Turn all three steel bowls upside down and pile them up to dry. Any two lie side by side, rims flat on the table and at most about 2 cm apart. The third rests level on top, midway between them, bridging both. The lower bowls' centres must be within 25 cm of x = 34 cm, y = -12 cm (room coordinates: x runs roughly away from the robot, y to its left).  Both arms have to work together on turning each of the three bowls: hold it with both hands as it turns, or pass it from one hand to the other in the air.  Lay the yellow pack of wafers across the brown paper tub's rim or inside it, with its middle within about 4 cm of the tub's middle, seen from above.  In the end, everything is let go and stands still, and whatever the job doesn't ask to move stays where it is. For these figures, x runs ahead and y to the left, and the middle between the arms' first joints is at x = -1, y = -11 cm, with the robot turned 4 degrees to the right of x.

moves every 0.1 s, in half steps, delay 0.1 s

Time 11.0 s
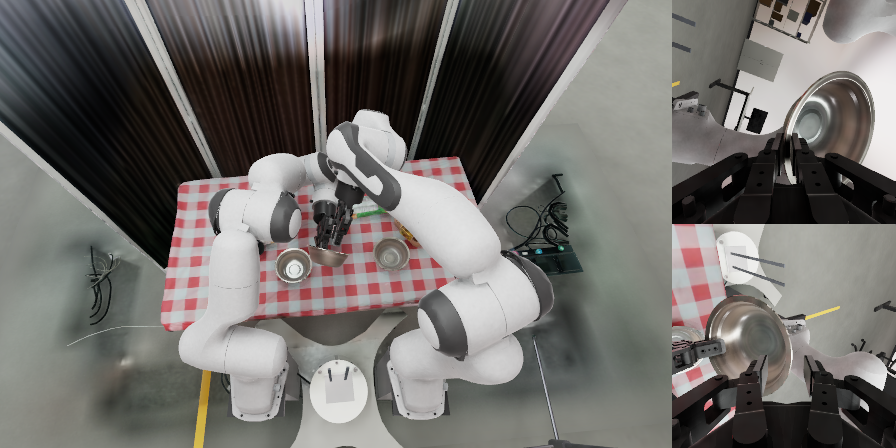C562 R499728353474574438508438422034e561649289 L491757361497490401537407509008e454688354

R488532473
R492522481502502502466
R493516485502502502466
R497506492502502500470
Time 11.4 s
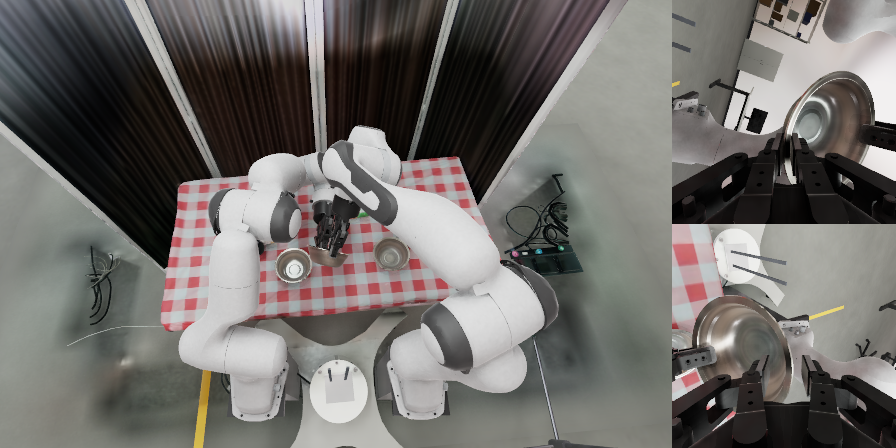C562 R498732349473574439507438422016e561649285 L491757361497490401537407509008e454688354

R498502498500500500479
R498500502500500500489
R500500500500500500491
R500500500500500500491 L500500500500500500523
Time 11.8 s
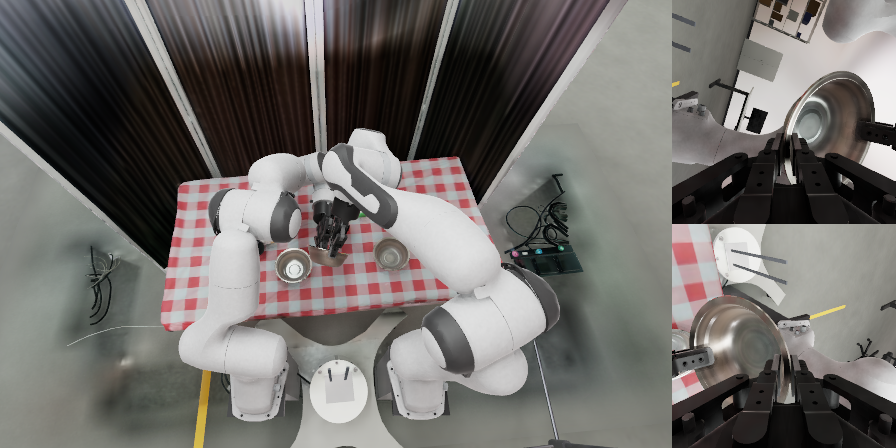C562 R498732349473574439507438422009e561649284 L491757361497490401537407509008e454688354

R500500500500500500491 L500500498500500500523
L500500498500500500522
L500500498500500500513
L502502522502500500505
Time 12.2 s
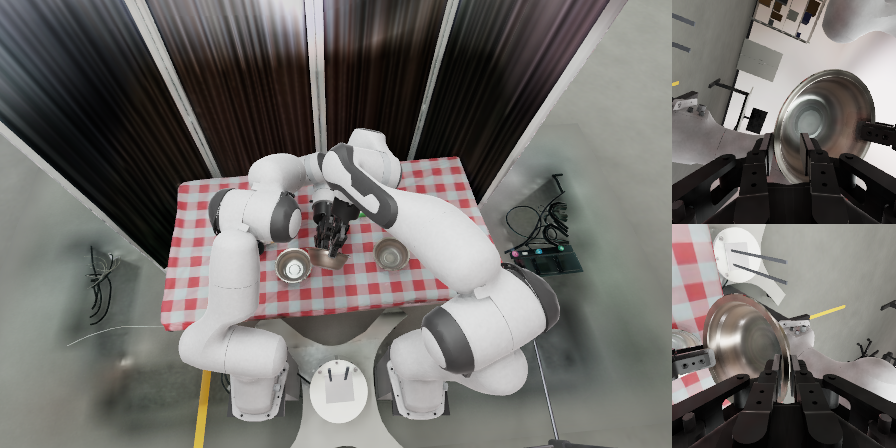C562 R498732349473574439507438422007e561649284 L491757361497490401537407509031e454690355

L502504544
L502506574
L501510586
R504514504492492495493 L474502552502500498500
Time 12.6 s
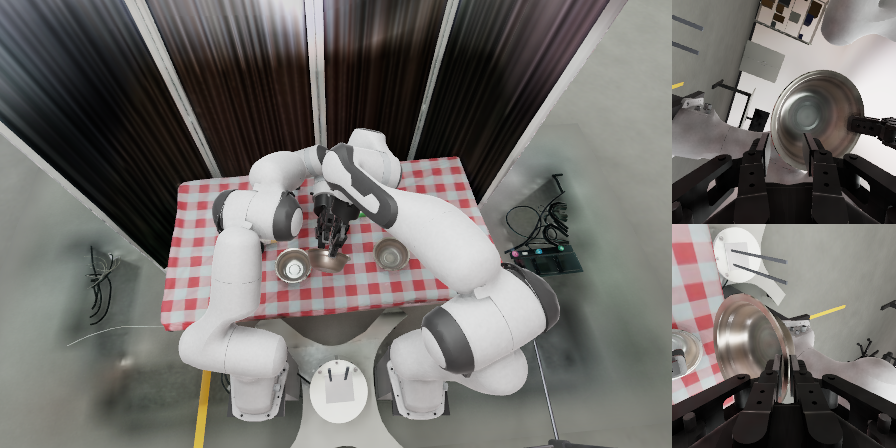C562 R498732349473574439507438422007e560649287 L491758373498491400537407508030e453693358

R507530507485486491493 L445492511508500495500
R511550517473476486493 L401480482517500491500
R514556519467470483493 L379480478521498490500
R518556522465468481493 L371482477521498488500
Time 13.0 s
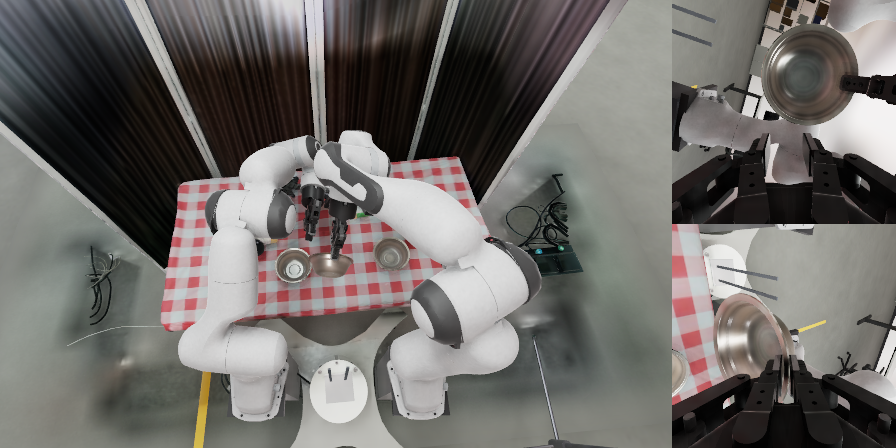C562 R500742350490564424512425435007e556652303 L474755373498501400531405499030e447688355

R516554521467468481493 L376486475521496488500
R518552520467468483493 L377484478521498488500
R516552519467468483493 L377482478521500488500
R516556523467468481493 L377484480521500490500
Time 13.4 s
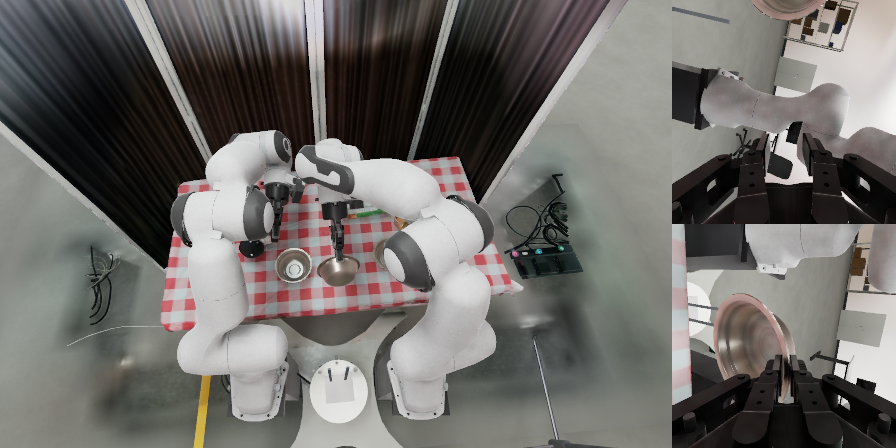C562 R504756354519540410513408462007e545666331 L445750369502518402522404483030e437672343

R516556523467468481493 L379484478523498490500
R516558523467468483493 L377482480521498488500
R516562523467468483493 L375482479521498488500
R518570526467468481493 L377484482521500488500
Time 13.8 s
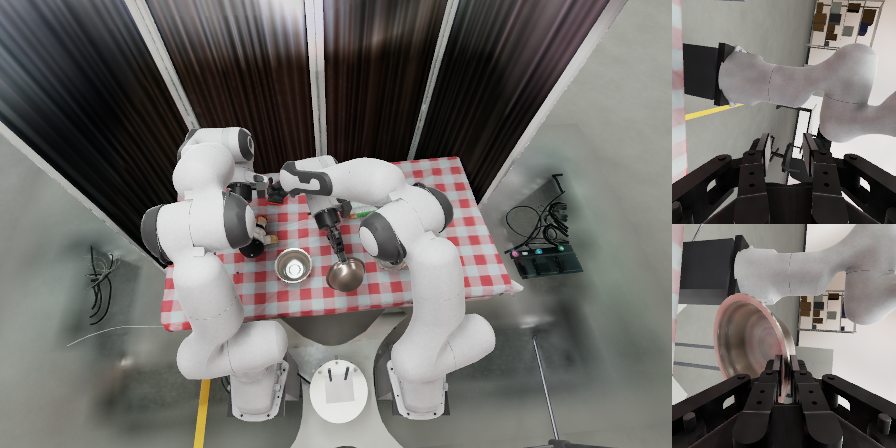C562 R508769357544513411506401488007e535688348 L419746365507533406514406468030e430664332

R518578528467468481493 L379484480521500488500
R512566525477478488493 L379480480521500488500
R508548521487486493493 L377482482521498490500
R503510514496496498493 L403486486517498491500
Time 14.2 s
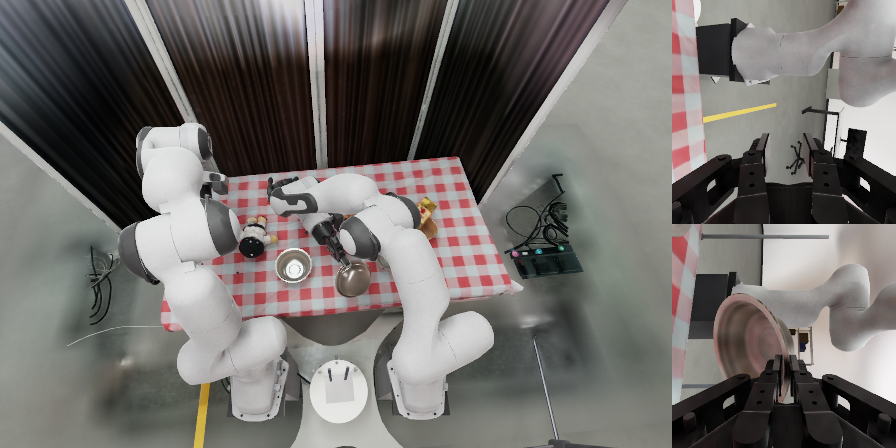C562 R510782360556496417498400503007e528705356 L397743362511546412507411455030e426660325

R503496508 L429490490511500493500
R500496502 L470496497
L492500501
hold
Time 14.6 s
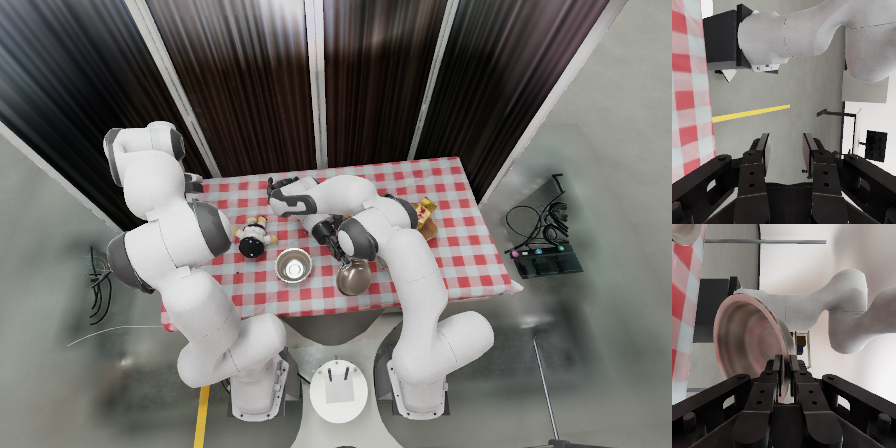C562 R510782361556496418497400504007e527708356 L389741360513549414505413451030e424659322

hold
hold
hold
hold
